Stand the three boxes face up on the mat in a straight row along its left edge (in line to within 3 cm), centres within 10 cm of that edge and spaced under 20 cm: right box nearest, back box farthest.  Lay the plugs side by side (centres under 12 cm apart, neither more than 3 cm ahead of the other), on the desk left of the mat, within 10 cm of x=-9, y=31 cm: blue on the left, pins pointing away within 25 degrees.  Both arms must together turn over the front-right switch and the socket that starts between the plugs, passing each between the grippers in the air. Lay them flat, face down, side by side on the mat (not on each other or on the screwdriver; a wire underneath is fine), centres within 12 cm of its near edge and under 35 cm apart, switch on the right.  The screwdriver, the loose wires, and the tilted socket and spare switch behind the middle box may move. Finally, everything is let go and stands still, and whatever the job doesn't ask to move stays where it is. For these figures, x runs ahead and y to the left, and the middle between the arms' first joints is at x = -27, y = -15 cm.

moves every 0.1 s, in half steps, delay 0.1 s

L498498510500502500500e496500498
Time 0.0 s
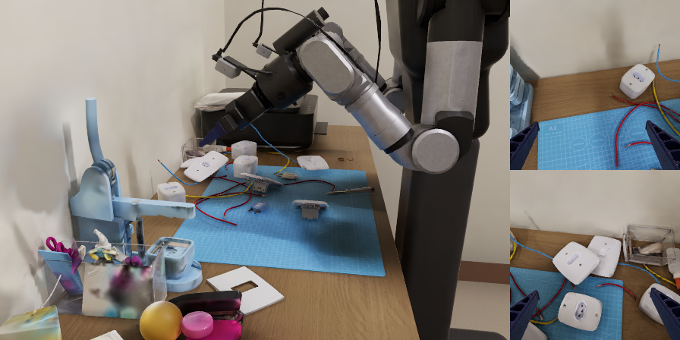C520 R493570593420560500500500600103e598564586 L476569488423558526531498595103e578564459

L490496540504510502500e486498498
L482494580506520505500e472494493
L481494615506528505500e458492491
L488498643507536503500e443486491
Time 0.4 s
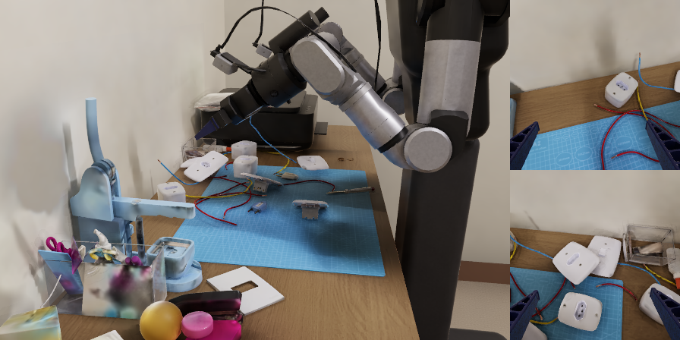C520 R493570593420560500500500600103e598564586 L473567500424555536540497591103e574564458

L497504660508542502500e433480488
L510516662505542498500e426474487
L521532653502542496500e422466488
L526550636496540494500e420460487
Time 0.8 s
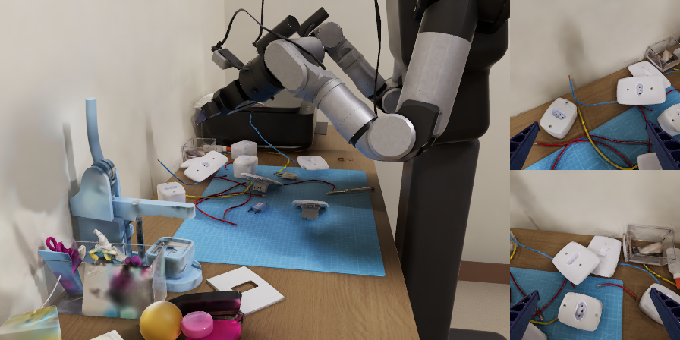C520 R493570593420560500500500600103e598564586 L474568533438551560566492575103e561559455

L528570606492532489500e419452488
L520582571490524489500e424446488
L503594532485516489500e429442486
L478596494482508491500e433436488
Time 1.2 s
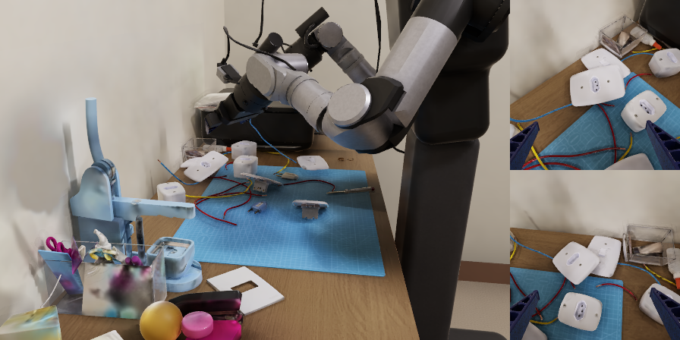C520 R493570593420560500500500600103e598564586 L479582553457558569580489559103e545549452

L456588462481500493500e439434489
L434576434480492495500e448434489
L418558415483486499500e456438490
L409538406486482502500e465442490
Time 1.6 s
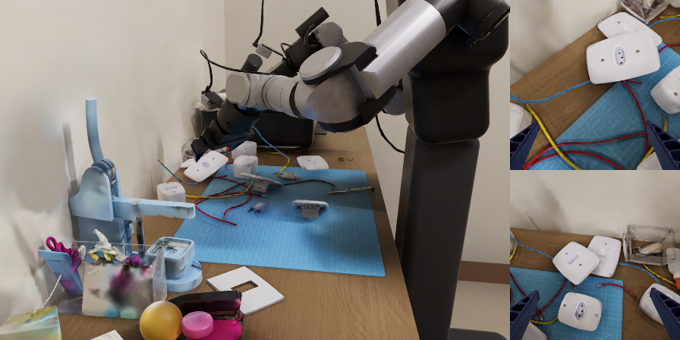C520 R493570593420560500500500600103e598564586 L468599543458568560578492563103e532534449

L410522405487482505500e471448491
L420508416489484506500e479458492
L439500433493486506500e487470494
L462498458496492503500e493482497
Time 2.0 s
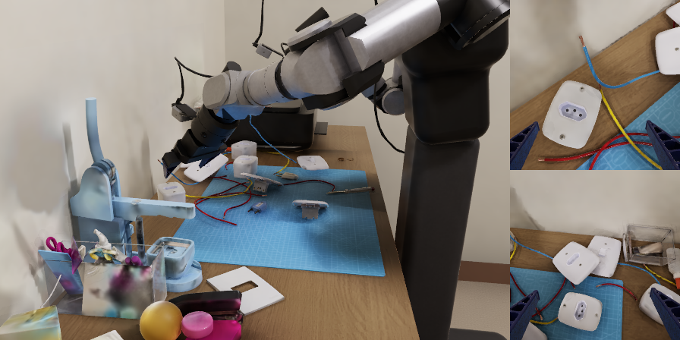C520 R493570593420560500500500600103e598564586 L453602528450570551571499571103e528526447

L484500482e496492498
L494500495
L497502496
L497502496
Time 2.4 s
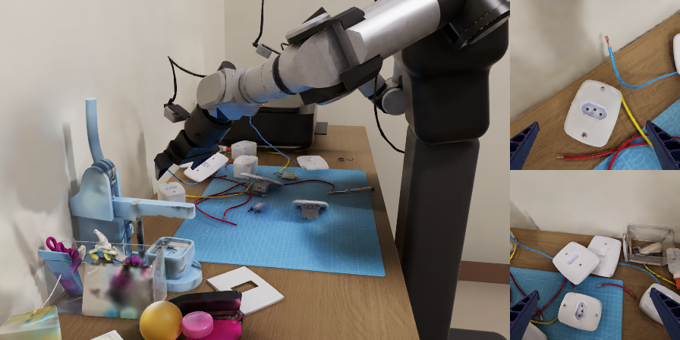C520 R493570593420560500500500600103e598564586 L450601525449571549569500572103e527524447

L497502496
hold
hold
hold
